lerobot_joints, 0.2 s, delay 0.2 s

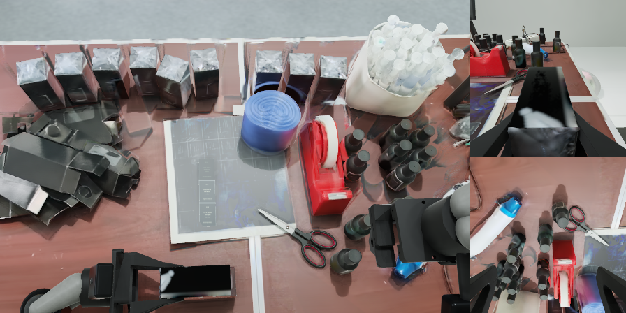R joints -5 74 -7 -141 -24 -51 -92, 312 -180 222, 1 0 -100, -1 100 0, 89. L joints 0 46 -40 -68 43 -56 -78, 283 119 70, 2 -100 0, -100 -2 -1, 43. Camera 228 63 745, 36 -5 -93, -3 -100 4
{"right_j1.pos": -4.8, "right_j2.pos": 73.8, "right_j3.pos": -6.8, "right_j4.pos": -141.2, "right_j5.pos": -23.8, "right_j6.pos": -50.6, "right_j7.pos": -91.5, "right_grip.pos": 99, "left_j1.pos": 0.1, "left_j2.pos": 45.7, "left_j3.pos": -40.3, "left_j4.pos": -67.9, "left_j5.pos": 42.5, "left_j6.pos": -55.7, "left_j7.pos": -78.4, "left_grip.pos": 48}

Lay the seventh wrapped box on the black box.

{"right_j1.pos": -4.8, "right_j2.pos": 73.8, "right_j3.pos": -6.8, "right_j4.pos": -141.2, "right_j5.pos": -23.8, "right_j6.pos": -50.6, "right_j7.pos": -91.5, "right_grip.pos": 99, "left_j1.pos": 0.2, "left_j2.pos": 46.7, "left_j3.pos": -40.5, "left_j4.pos": -68.8, "left_j5.pos": 42.2, "left_j6.pos": -55.8, "left_j7.pos": -77.6, "left_grip.pos": 91}
